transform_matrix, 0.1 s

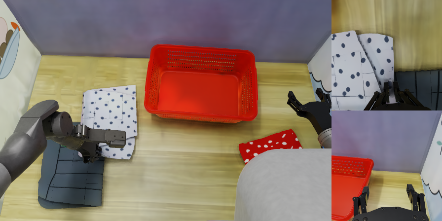R 462 -231 218, 95 14 -27, 14 -99 -2, 72. L 349 349 61, 8 -24 -97, -100 -1 -8, 9. Camera 28 147 980, 45 0 -89, 0 -100 0
right matrix: 0.267 0.143 0.953 0.462 0.019 -0.990 0.143 -0.231 0.964 -0.020 -0.267 0.218; gripper: 0.072
left matrix: -0.012 -0.997 0.078 0.349 -0.970 -0.008 -0.242 0.349 0.242 -0.079 -0.967 0.061; gripper: 0.009

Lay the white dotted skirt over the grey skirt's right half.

left matrix: 0.000 -1.000 -0.008 0.333 -0.970 0.002 -0.242 0.352 0.242 0.008 -0.970 0.093; gripper: 0.000
